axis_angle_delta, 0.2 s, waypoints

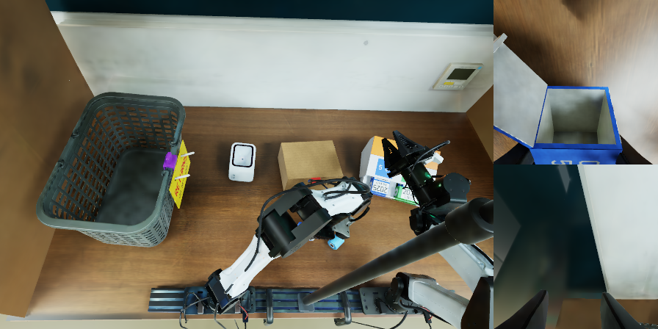R 358 -203 329, 90 39 18, 9 24 -97, 38. L 200 -18 57, -1 29 -96, -100 6 2, 42. Camera -119 211 940, 54 -3 -84, 0 -100 4

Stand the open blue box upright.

right position: 0.0 0.0 0.0; gripper: 3.8
left position: 0.3 -0.7 1.5; rotation: -0.83 -0.56 0.00 2.5; gripper: 3.6
